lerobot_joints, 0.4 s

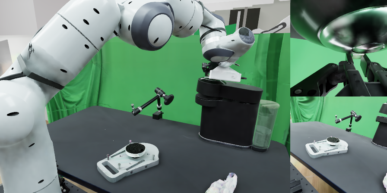R joints -35 45 20 -69 50 133 -81, 844 -186 341, 67 51 -54, -52 84 14, 16. Camera -171 -431 505, 81 51 -28, 54 -84 0
{"j1.pos": -35.1, "j2.pos": 45.3, "j3.pos": 20.4, "j4.pos": -69.0, "j5.pos": 49.9, "j6.pos": 132.8, "j7.pos": -80.8, "grip.pos": 19}

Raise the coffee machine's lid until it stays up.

{"j1.pos": -37.1, "j2.pos": 49.6, "j3.pos": 21.5, "j4.pos": -59.8, "j5.pos": 51.2, "j6.pos": 126.0, "j7.pos": -77.3, "grip.pos": 0}
